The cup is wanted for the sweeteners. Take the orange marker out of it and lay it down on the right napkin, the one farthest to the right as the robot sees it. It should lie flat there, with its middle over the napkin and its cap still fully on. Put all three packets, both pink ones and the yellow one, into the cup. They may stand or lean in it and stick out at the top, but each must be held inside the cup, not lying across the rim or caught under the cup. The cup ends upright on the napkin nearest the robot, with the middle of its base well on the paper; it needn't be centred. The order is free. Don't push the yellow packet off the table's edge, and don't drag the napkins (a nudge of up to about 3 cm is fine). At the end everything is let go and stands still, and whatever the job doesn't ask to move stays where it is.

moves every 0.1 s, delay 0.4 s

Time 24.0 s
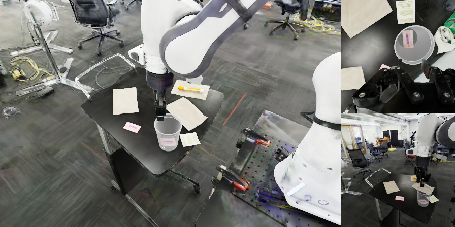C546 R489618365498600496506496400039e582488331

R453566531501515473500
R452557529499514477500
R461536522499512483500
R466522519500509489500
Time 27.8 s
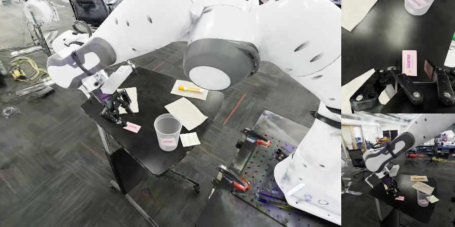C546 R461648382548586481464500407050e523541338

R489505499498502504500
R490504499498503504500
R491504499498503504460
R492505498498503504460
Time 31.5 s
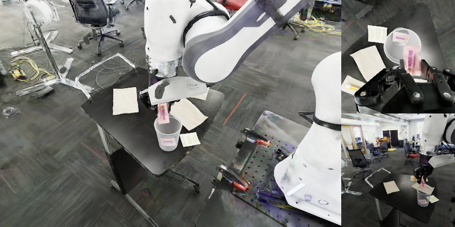C546 R494615363494599511405498469034e594486334

R507500499
R504499500
hold
hold
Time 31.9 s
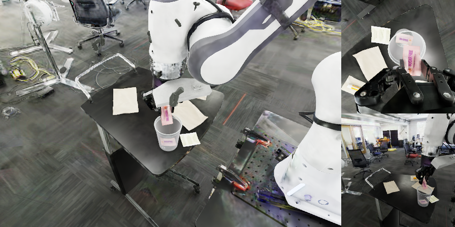C546 R497616363495599512405499468034e595486334

hold
hold
hold
hold
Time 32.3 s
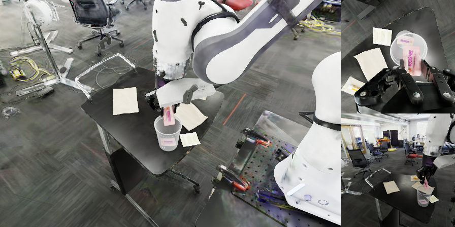C546 R498616362495599511406499467034e597486335

R498500501
R498500501
R498500501
R497500500
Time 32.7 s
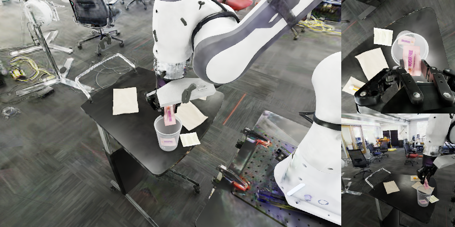C546 R498616363495599511406499467034e597486335

R497509500
R498519499
R498536499
R497550499
R498554498
R499552498
R498542499
R498532500
R498521500
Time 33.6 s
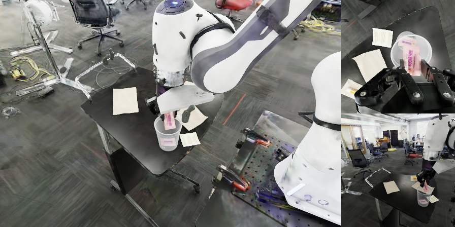C546 R498624363496599511406500466034e591487333

R498512499
R497507499499501502514
R497504498499501503506
R497504498499501503506
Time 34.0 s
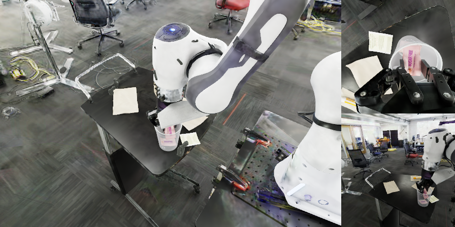C546 R499635363497599512406501466034e579488330

R498504498
R500504498
R501504498
R501503498
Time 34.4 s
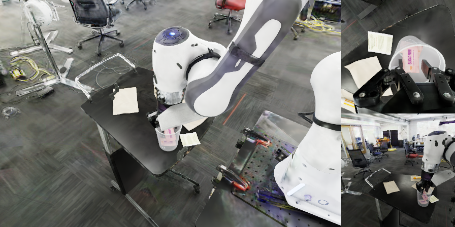C546 R498636363497599512406501466039e576489329

R501501498
hold
hold
hold
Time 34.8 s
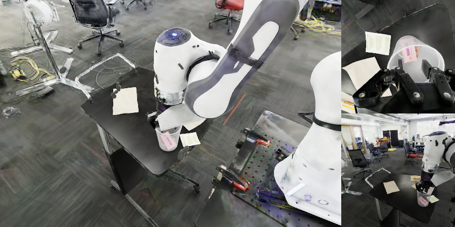C546 R498637363495599511406499467039e576489329

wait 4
R500488500
R500478500
R499453499499501497492
R498430499497502495492
R482441492495502492494
R467461485493502490500
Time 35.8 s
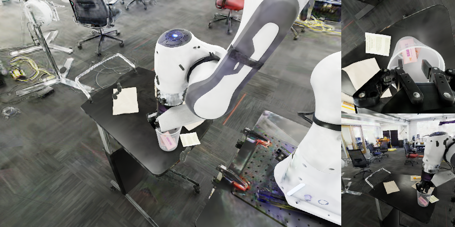C546 R498637362495599511406499466039e577489329

R469490485495501490500
R473512491498500490500
R484518501501500491500
R491515506502500493500
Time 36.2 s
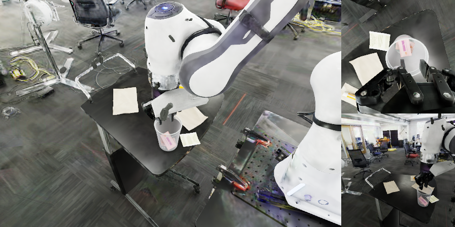C546 R495623360499600507406501467031e585487332

R495507508502500495500
R497501506501500496500
R497498505
R498497504
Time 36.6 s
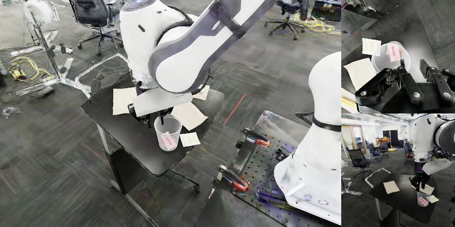C546 R489622355504600501406504467032e579488329

R498498504
R499500504
R500501503
R501501502
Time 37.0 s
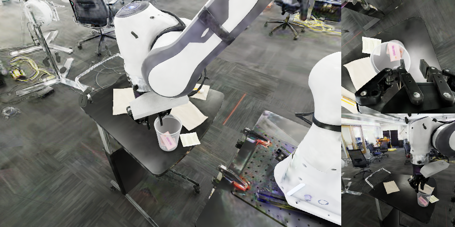C546 R488624356507600503406507467032e575489327

hold
hold
hold
hold
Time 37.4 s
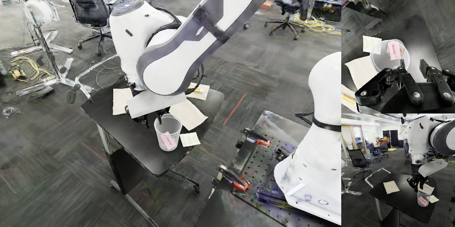C546 R487623357509600503406509467032e574489327

R502511501
R503523501
R503530501
R503533502
R502525502
R501516501
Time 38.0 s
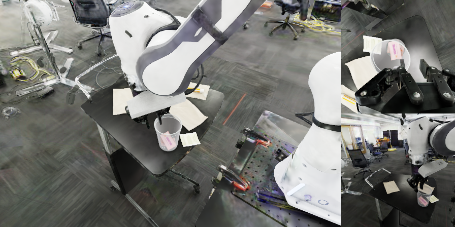C546 R487624357509600503406510467032e573490326

R499508499500500503468
R498503498500500503468
R500502497500500502470
R501501498500500501480
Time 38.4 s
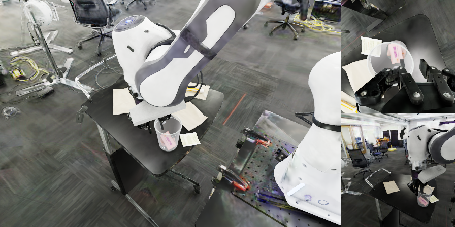C546 R489632358511599503406511468032e568491324

R502500498500500501490
R501500498
R501500498
R501500498
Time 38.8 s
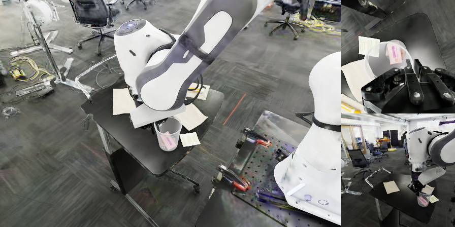C546 R488633358509600503406510468007e567492324

R501500499
hold
hold
hold
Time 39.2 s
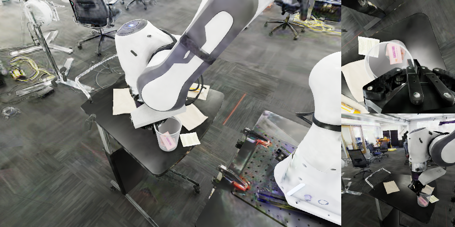C546 R488633358508600503406509468004e567492324

R502491500
R502483501
R510477520
R519473538
R528476555
R533481564
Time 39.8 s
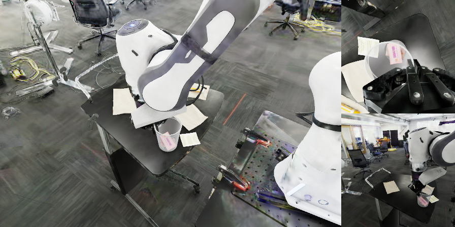C546 R488633357508600503406508467004e568491324

R534488565
R533493564
R530498560499498498496
R528501558500498498496
